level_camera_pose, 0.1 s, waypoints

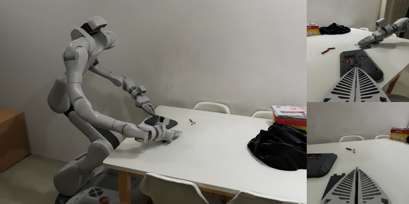R 149 824 1722, 61 34 72, 76 0 -65, 3. L 1 802 1957, 55 41 -73, -80 1 -60, 0. Camera 838, 0 34 94, 100 0 0
R537706680561534572576500435003 L500700739555541427420501440000

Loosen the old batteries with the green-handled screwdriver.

R537702681561534572576500435000 L499703741555543428421500439000
